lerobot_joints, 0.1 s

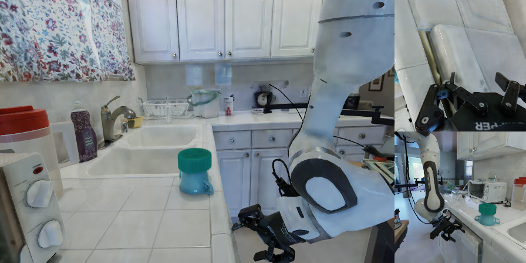R joints 44 46 -13 -133 -142 138 99, 465 145 -119, 74 -13 -66, -65 13 -75, 88. Camera 425 588 305, 33 -91 -25, -94 -33 -4
{"j1.pos": 43.7, "j2.pos": 46.4, "j3.pos": -12.9, "j4.pos": -132.9, "j5.pos": -142.0, "j6.pos": 137.8, "j7.pos": 99.4, "grip.pos": 100}

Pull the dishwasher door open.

{"j1.pos": 42.4, "j2.pos": 47.4, "j3.pos": -11.1, "j4.pos": -134.9, "j5.pos": -142.5, "j6.pos": 140.4, "j7.pos": 101.5, "grip.pos": 100}
